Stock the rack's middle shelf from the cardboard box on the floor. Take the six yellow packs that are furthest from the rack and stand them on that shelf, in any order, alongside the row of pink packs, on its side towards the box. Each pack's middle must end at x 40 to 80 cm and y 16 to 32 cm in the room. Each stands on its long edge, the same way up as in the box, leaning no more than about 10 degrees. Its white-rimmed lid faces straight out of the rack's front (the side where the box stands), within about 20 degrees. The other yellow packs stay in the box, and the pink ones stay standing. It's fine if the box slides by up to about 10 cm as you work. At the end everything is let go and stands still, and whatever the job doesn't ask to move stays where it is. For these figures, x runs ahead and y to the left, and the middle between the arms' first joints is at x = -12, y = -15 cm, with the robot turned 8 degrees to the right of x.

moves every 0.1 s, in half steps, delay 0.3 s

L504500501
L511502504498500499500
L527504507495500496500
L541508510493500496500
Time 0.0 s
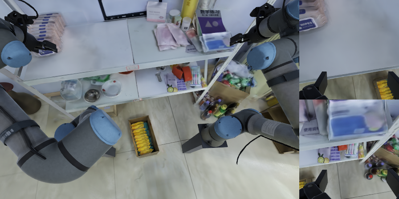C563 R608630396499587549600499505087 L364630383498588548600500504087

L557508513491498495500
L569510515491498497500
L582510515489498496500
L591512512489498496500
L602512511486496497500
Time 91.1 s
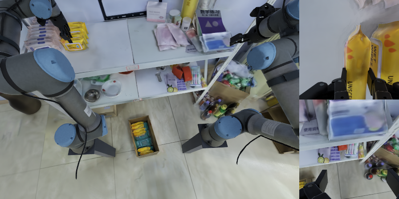C563 R608630396499587549600499505087 L364658436500600500482500598036

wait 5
L500488500
L500478500
L499468502
L499468502
L499468502
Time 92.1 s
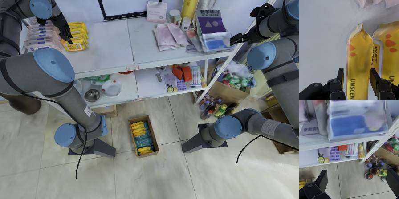C563 R608630396499587549600499505087 L364657436500600500482500598041

L500472500
L500484500
L499494502
hold
hold
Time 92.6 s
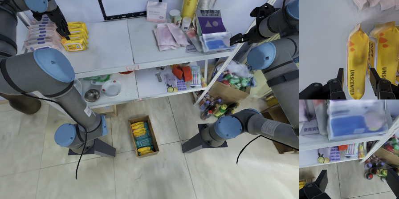C563 R608630396499587549600499505087 L364650436500600500482500598041

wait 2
L513500500
L548496495
L602492486
L655488472
L694486456
L724486432
L742486405
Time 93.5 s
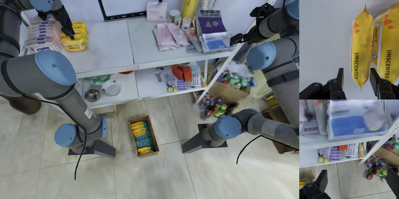C563 R608630396499587549600499505087 L376649434500600500482500598041

L747486375
L739486349
L726486325
L703490307
L673492297
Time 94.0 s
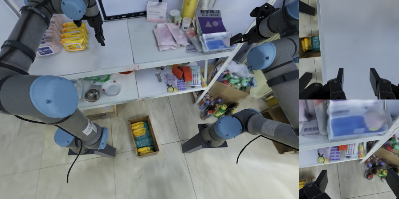C563 R608630396499587549600499505087 L434646411500600500482500598041

L641494297
L610496307
L582498327
L556500354
L535500390
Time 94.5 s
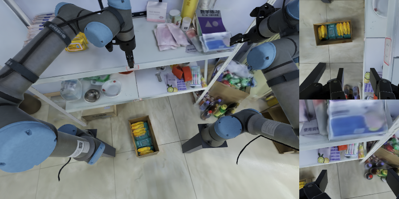C563 R608630396499587549600499505087 L470644370500600500482500598041

L519500431
L508500471
L503500492
hold
hold
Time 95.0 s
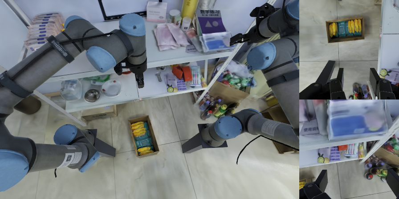C563 R608630396499587549600499505087 L481644343500600500482500598041

hold
L504504501
L516516510
L537536523
L557560536
L573582546
L588604551498498499500
L600628553
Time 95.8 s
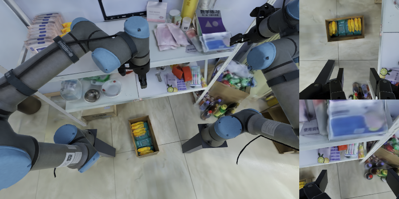C563 R608630396499587549600499505087 L487649347500600500482500598041

L608652549
L612676544
L612700536
L608720524497500501500
L601740509
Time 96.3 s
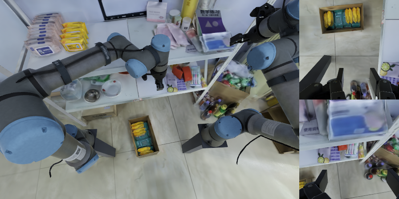C563 R608630396499587549600499505087 L507676357501600500481500598041

L587754494
L572766476498500499500
L552774459
L533778439496500499500
L511776425
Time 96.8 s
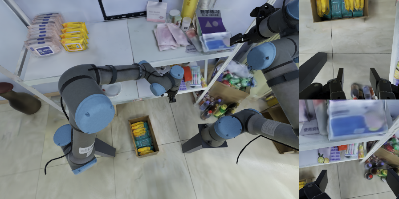C563 R608630396499587549600499505087 L532735361500600499481501598041

L490770412
L468758402
L447744395497498501500
L429726391
L419706390
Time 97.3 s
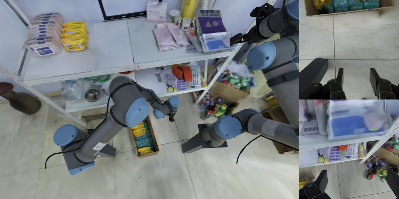C563 R608630396499587549600499505087 L535792346501600498481503598041

L408684391
L404660398
L403636406498500499500
L408614416
L415592427
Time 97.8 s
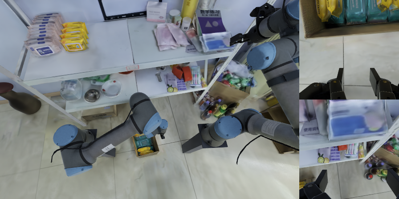C563 R608630396499587549600499505087 L518840322501600497480503598041

L429570442
L447548457
L469528475
L486512487
L495504496
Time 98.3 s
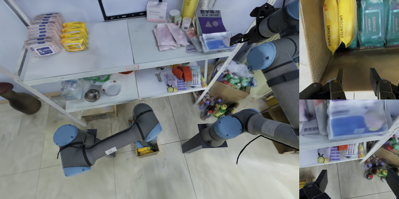C563 R608630396499587549600499505087 L499863305501600496480504598041

hold
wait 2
L503538499496500499500
L507604498494498500500
L507630498
L501582496
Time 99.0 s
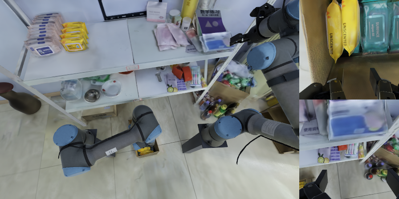C563 R608630396499587549600499505087 L496867302501600496480505598041

L499524497
hold
hold
hold
L502510501
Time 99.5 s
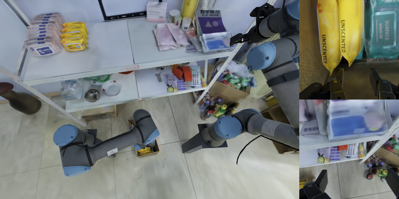C563 R608630396499587549600499505087 L496883302501600493479507598041

L502520501
L500528500
L498528499
L498526499
L496526499
L496524499
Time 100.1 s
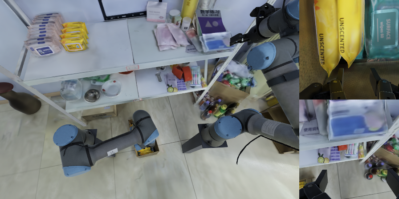C563 R608630396499587549600499505087 L497887302501600493479507598041

L494522500
L487516500500498500500
L480510502500494500500
L477504500500494500500
L475504498500494500500
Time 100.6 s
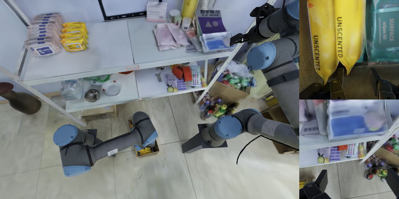C563 R608630396499587549600499505087 L497892302501600493479507598041

L476502496
L476502496
L474502495500496500500
L472502495
L470502494
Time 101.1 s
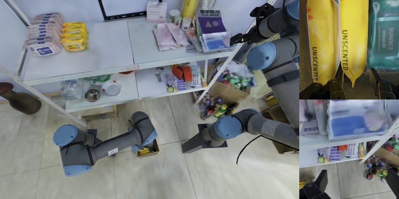C563 R608630396499587549600499505087 L492893302502600494475507597041

L470500494501498503500
L468500495501496503500
L470500496
L480502497
L482502496500498500500
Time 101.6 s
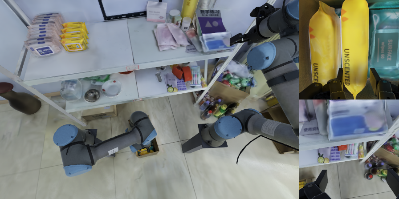C563 R608630396499587549600499505087 L486893301502600494473506596041

L480502495
L478500497
L480500497500498500500
L482500498
L482502496502496501500
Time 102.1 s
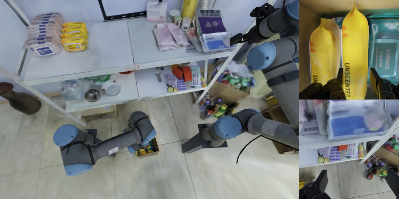C563 R608630396499587549600499505087 L481893300502600494471506596041

L484502497
L484502497
L489500496
L492500499
L494500500
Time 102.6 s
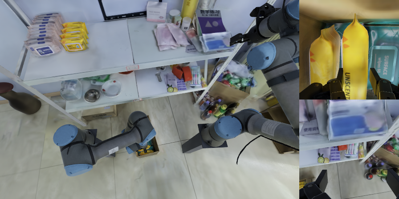C563 R608630396499587549600499505087 L478893299502600495469505595041

L494500500500498500460
L496500499500498500460
L496502499500500500460
L498502499500500500473
L498502499500500500474
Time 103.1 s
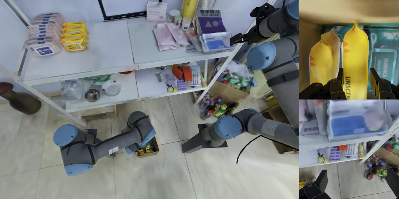C563 R608630396499587549600499505087 L477893299502600495469505595028

L498500499500500500474
L498500499500500500474
hold
hold
hold
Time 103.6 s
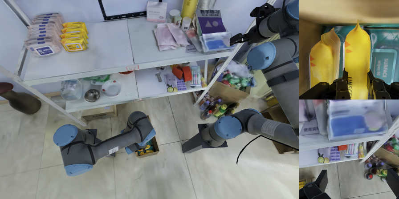C563 R608630396499587549600499505087 L477893299502600495469505595027

hold
L498494499
L498486499
L500476500
L503472503
L505480504
L505490504
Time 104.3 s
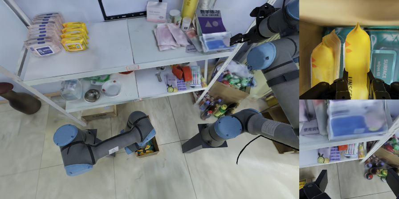C563 R608630396499587549600499505087 L476891299502600495469505595027

L506496502
L506498502
L506498502
L504500501
hold
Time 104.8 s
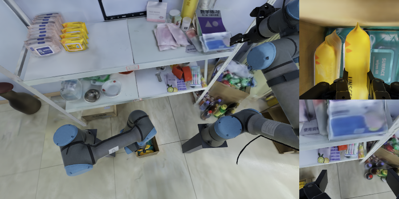C563 R608630396499587549600499505087 L476888299502600495469505595027

hold
L502484501
L508442503
L511386504
L509344503
L501332498
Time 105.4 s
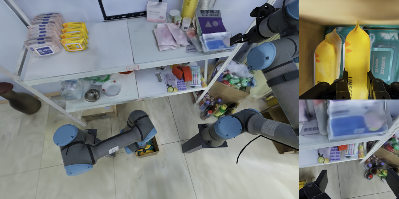C563 R608630396499587549600499505087 L476886299502600495469505595027

L495350496
L493398496
L497452497
L498488499
L500500500
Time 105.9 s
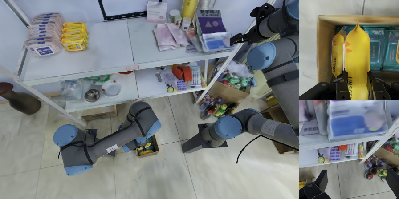C563 R608630396499587549600499505087 L477854299502600495469505595027

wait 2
L505498504
L515492511
L530484523
L547472537
L562460548500502500490
L572446560
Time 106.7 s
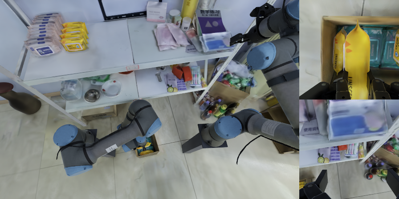C563 R608630396499587549600499505087 L478849299502600495469505595027

L583432573
L589416581502502501490
L594400589
L594382595502504501490
L592362601
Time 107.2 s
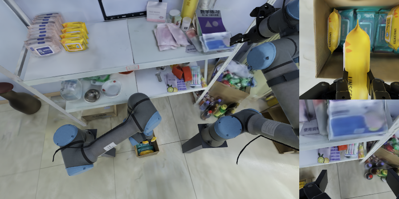C563 R608630396499587549600499505087 L493838312502600495470505595027

L588342602503504499490
L580324601
L570308600503504499490
L554292595
L538280587502504501490
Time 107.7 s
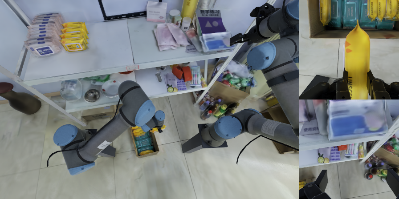C563 R608630396499587549600499505087 L514808334501600496472504596027

L522268577
L505260567502504501490
L488256553503504499490
L470256538503506499490
L454260523
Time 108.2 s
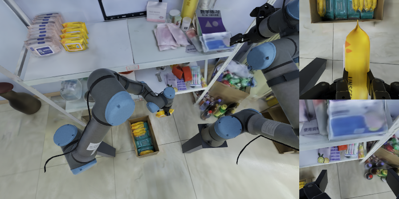C563 R608630396499587549600499505087 L524758354501600497475503597027

L440268509502504501490
L430280495
L422292482502504501490
L415310471
L412328462
